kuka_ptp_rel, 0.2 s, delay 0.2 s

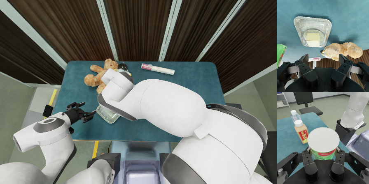R joints 27 24 13 -110 -21 82 122, 369 -58 182, -38 -70 -60, -88 47 0, 57. L joints 32 -26 -12 -170 -86 140 -99, 371 310 190, 59 -38 -71, 55 84 0, 85. Camera 198 3 858, 38 1 -92, 0 -100 -1

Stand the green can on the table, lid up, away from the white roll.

R: PTP_REL {A1 -0.06, A2 1.27, A3 -0.01, A4 -0.18, A5 -0.23, A6 1.27, A7 0.57}
R: GRIP(16.5)
